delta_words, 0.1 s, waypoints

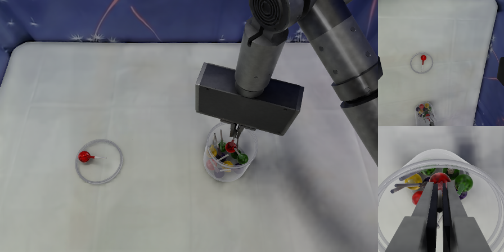R 105 492 235, 5 100 0, 95 -5 -31, 3. L -361 185 166, 1 96 28, -3 -28 96, 80. Camera 601, 3 89 45, 100 -3 0

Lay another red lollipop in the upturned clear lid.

R left 3 up 72 away 1 tipleft 1 close 3 L left 1 down 1 near 2 tipaway 0
